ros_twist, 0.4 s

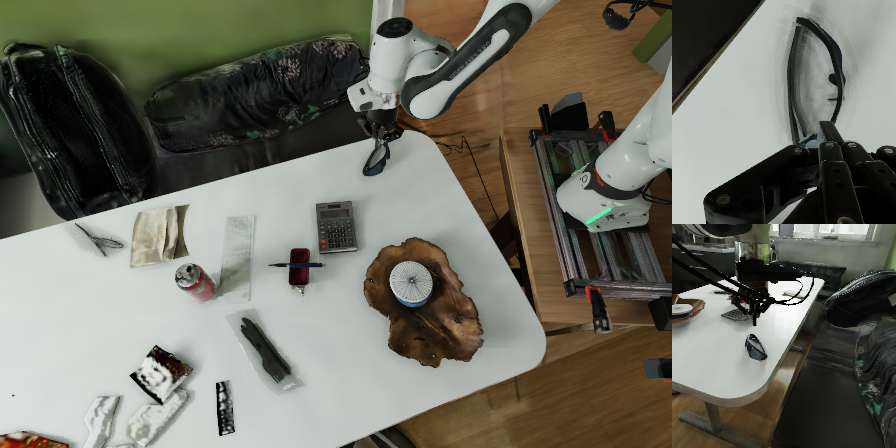R 549 -139 98, -1 1 -100, -90 43 1, 0. Camera 630 518 878, 3 -45 -89, -100 -6 0

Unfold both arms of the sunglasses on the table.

twist: {linear: {x: -0.012, y: -0.027, z: -0.093}, angular: {x: 0.00, y: 0.00, z: 0.00}}
gripper: {position: 0.000}
